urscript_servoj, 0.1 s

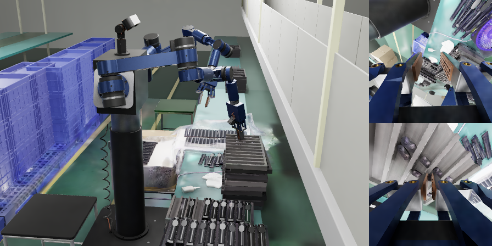R joints 10 82 -65 -85 -67 35, 510 -1 220, 20 16 -97, -63 78 0, 6. L joints -6 25 -104 43 -64 23, 320 141 336, -20 -55 -81, 86 30 -41, 34. Camera 430 -1775 928, -10 93 -34, 99 11 0
servoj([0.1742, 1.4318, -1.1372, -1.4816, -1.1622, 0.6153]) # right
rq_move(233) # right
servoj([-0.1016, 0.4332, -1.8107, 0.7470, -1.1097, 0.4023]) # left
rq_move(138) # left

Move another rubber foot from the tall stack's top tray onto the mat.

servoj([0.1903, 1.4274, -1.1403, -1.4730, -1.1728, 0.6178]) # right
rq_move(242) # right
rq_move(135) # left
